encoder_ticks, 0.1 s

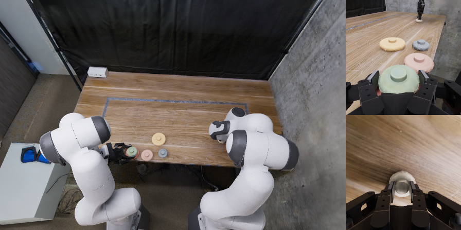R joints -14 15 4 -143 -3 158 102, 465 -327 38, 0 0 -100, -42 91 0, 25. L joints 16 23 19 -153 -81 106 130, 343 254 41, 39 -83 -40, -90 -43 2, 65. Camera -87 7 1215, 52 0 -86, 4 -100 2
1888,2220,2096,423,2019,3847,3212,25,2227,2306,2259,305,1125,3255,3522,65

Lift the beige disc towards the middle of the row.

1889,2220,2096,423,2018,3842,3214,0,2230,2336,2254,324,1118,3253,3541,25
